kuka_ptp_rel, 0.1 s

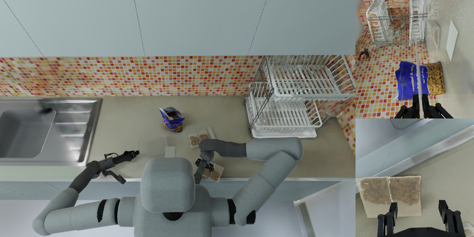R joints 112 46 -126 -129 2 13 63, 272 -152 56, 4 -1 -100, 42 91 1, 64. L joints 17 70 17 -94 63 -45 47, 344 214 98, 38 -92 0, 0 0 -100, 5. Camera -120 -24 1184, 54 1 -84, 0 -100 -1

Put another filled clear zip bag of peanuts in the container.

R: PTP_REL {A1 -0.93, A2 -0.40, A3 -0.51, A4 0.33, A5 -0.54, A6 0.33, A7 -0.61}
L: GRIP(0.0)
